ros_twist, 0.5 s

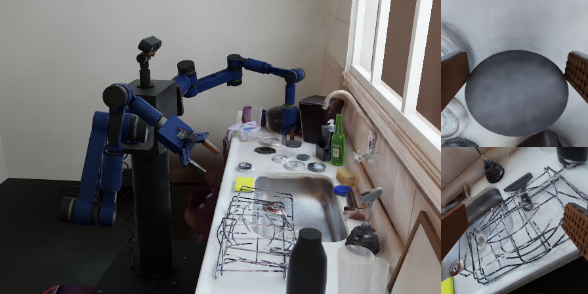R 332 -503 296, 79 1 -61, -32 -84 -43, 75. L 537 405 56, 1 -2 -100, 43 90 -2, 73. Base. Camera 571 -1697 790, -16 92 -34, 98 18 0

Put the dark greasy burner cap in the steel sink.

right_twist: {linear: {x: 0.000, y: 0.000, z: 0.000}, angular: {x: 0.00, y: 0.00, z: 0.00}}
right_gripper: {position: 0.075}
left_twist: {linear: {x: -0.039, y: -0.298, z: 0.008}, angular: {x: -0.04, y: -0.04, z: -1.03}}
left_gripper: {position: 0.058}
cmd_vel: {linear: {x: 0.000, y: 0.000}, angular: {z: 0.000}}
